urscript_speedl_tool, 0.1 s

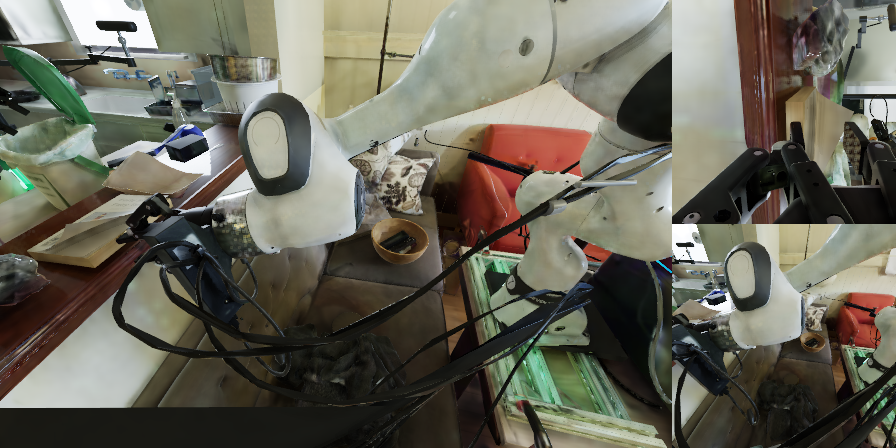R -295 276 292, -95 30 8, -30 -95 10, 34. Camera 980, 1 62 79, 100 -1 0

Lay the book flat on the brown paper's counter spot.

speedl(in_tool([-0.003, -0.003, -0.004, 0.00, 0.00, 0.00]), a=5)
rq_move(157)
